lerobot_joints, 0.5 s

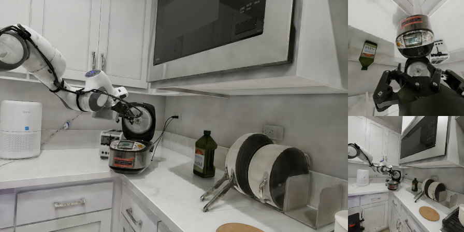R joints 5 1 20 -117 0 168 -1, 659 302 294, 69 32 -65, -42 91 0, 87. Camera 63 -697 391, 69 72 -4, 72 -69 8
{"j1.pos": 4.6, "j2.pos": 0.6, "j3.pos": 20.0, "j4.pos": -117.2, "j5.pos": -0.4, "j6.pos": 167.7, "j7.pos": -1.1, "grip.pos": 100}

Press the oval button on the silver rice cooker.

{"j1.pos": 4.6, "j2.pos": 1.0, "j3.pos": 20.0, "j4.pos": -116.7, "j5.pos": -0.8, "j6.pos": 167.8, "j7.pos": -0.8, "grip.pos": 100}
